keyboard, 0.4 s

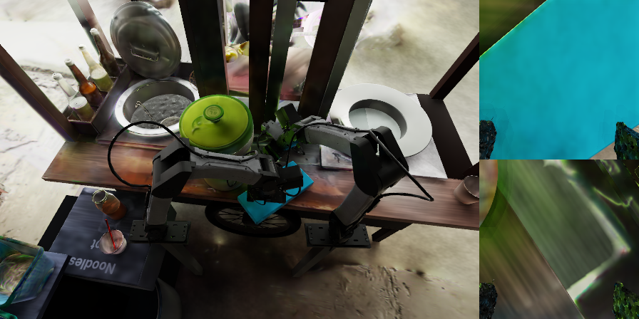R 108 777 555, -35 89 30, 67 1 74, 80. L 73 795 366, 5 97 22, 100 -4 -8, 81. Camera 855, -2 83 55, 100 3 0

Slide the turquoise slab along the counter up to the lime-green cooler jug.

R> d27 s35 k3 e3 l3 x5 L> a20 r1 s10 e11 j1 x1
